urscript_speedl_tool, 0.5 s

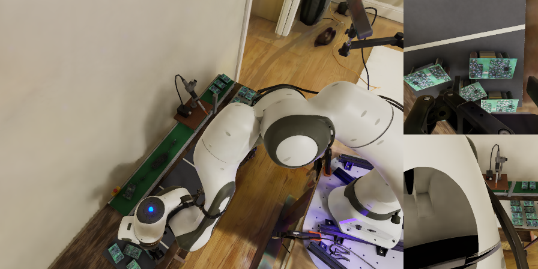R -192 936 84, -19 97 -17, 66 0 -75, 81. Camera 993, 0 86 51, 100 0 0

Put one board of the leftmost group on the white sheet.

speedl(in_tool([0.005, -0.004, 0.039, 0.00, 0.00, 0.00]), a=5)
rq_move(20)
